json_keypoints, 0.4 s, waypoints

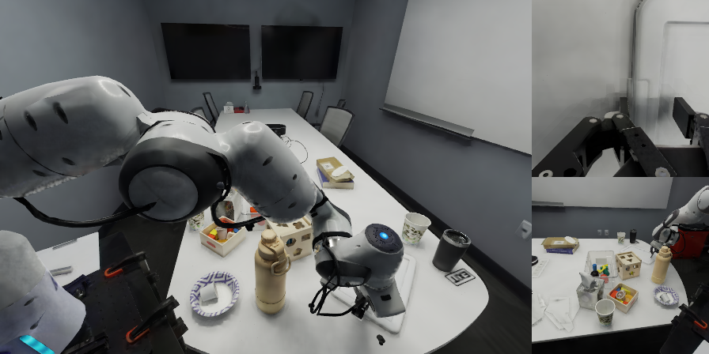R 632 -395 22, 24 4 -97, 96 11 24, 47. Camera 158 -478 657, 61 64 -46, 72 -69 0
{"arm": {"points": [603.4, -400.1, 138.2, 599.9, -399.3, 13.7, 664.8, -391.6, 30.1]}}

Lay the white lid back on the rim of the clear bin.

{"arm": {"points": [605.7, -401.3, 133.0, 598.1, -401.7, 8.7, 663.2, -394.0, 22.7]}}
